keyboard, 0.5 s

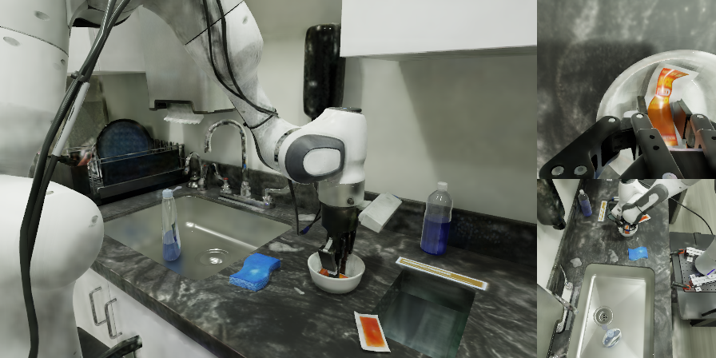R 141 400 627, 1 100 0, -58 1 -82, 30. Camera 422, 0 28 96, 100 1 0

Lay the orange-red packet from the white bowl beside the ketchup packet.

> a7 r51 s26 i7 e15 l4 x30
